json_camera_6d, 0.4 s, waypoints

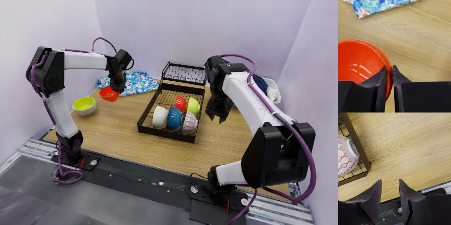R 188 21 685, 29 37 88, 83 37 -43, 29. L -271 -118 963, -16 19 97, 99 7 15, 8. Camera 652, 0 -76 -65
{"right": {"position": [0.188, 0.021, 0.685], "rotation": [0.482, -0.854, 0.196, 0.827, 0.369, -0.425], "gripper": 0.029}, "left": {"position": [-0.271, -0.118, 0.963], "rotation": [0.035, -0.980, 0.195, 0.987, 0.065, 0.149], "gripper": 0.008}}

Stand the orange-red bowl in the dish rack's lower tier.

{"right": {"position": [0.188, 0.021, 0.685], "rotation": [0.482, -0.854, 0.196, 0.826, 0.369, -0.425], "gripper": 0.030}, "left": {"position": [-0.194, -0.154, 0.918], "rotation": [-0.235, -0.895, 0.379, 0.939, -0.310, -0.151], "gripper": 0.000}}
